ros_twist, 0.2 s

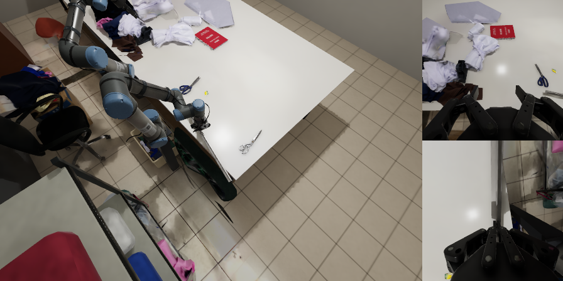R 243 -515 65, 1 5 -100, -98 22 0, 3. L 374 365 436, 48 0 -88, 1 -100 0, 88. Camera -187 -1091 1300, 31 32 -89, 74 -67 2

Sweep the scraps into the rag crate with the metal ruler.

right_twist: {linear: {x: 0.213, y: -0.164, z: 0.001}, angular: {x: 0.01, y: 0.00, z: -0.45}}
right_gripper: {position: 0.000}
left_twist: {linear: {x: 0.000, y: 0.000, z: 0.000}, angular: {x: 0.00, y: 0.00, z: 0.00}}
left_gripper: {position: 0.088}
